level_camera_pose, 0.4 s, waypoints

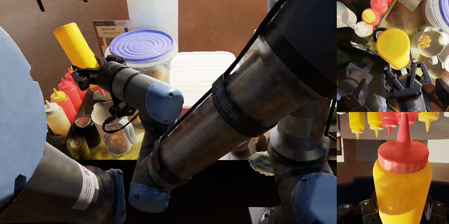R -239 303 512, -75 9 66, -66 0 -75, 57. L -237 152 508, 0 100 0, 83 0 55, 87. Camera 628, -2 69 72, 100 3 0
R440576378425509566434500425057 L441538377500600500583500555087

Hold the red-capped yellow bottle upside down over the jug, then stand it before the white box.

R440576378425509566434500425017 L441537377500600500583499555087
